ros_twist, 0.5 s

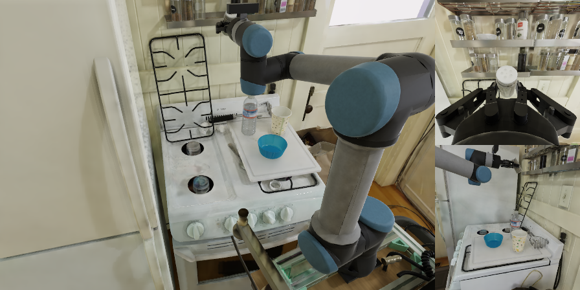R 650 120 541, 98 -18 -12, -19 -98 -1, 40. Camera -275 581 831, 71 -32 -62, -41 -91 0

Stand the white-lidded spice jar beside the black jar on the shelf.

twist: {linear: {x: 0.158, y: -0.029, z: 0.070}, angular: {x: -0.07, y: -0.35, z: -0.03}}
gripper: {position: 0.000}
